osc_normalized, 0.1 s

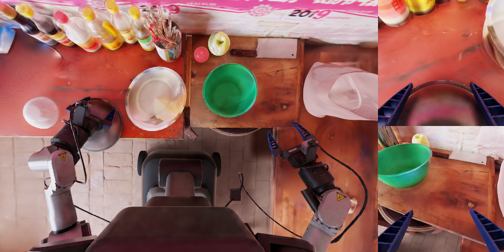R 248 -411 97, 77 31 -56, 36 -93 -1, 102. L 337 315 33, 66 -27 -70, -38 -93 0, 102. Camera 306 -4 827, -6 -5 -100, 1 -100 5

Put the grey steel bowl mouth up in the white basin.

[0.000, 0.000, 0.000, 0.000, 0.000, 0.000, -1.00, 0.009, -0.004, 0.023, 0.000, 0.000, 0.000, -1.00]
